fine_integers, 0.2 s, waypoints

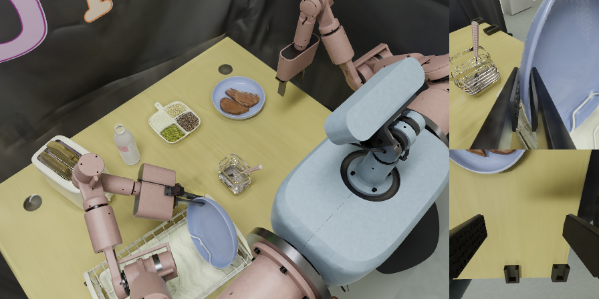R 428 -413 176, 2 0 -100, -2 -100 0, 82. L 324 104 160, -59 -65 -49, -71 70 -8, 8. Camera -32 347 1131, 38 -37 -85, -69 -72 0
42819,-41329,17627,31401,-378,364,8167,32429,10396,15988,7745,-19836,5577,813

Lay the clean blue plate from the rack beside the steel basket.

42796,-41322,17602,31409,-373,365,8167,32491,10658,16897,7215,-19193,6517,0
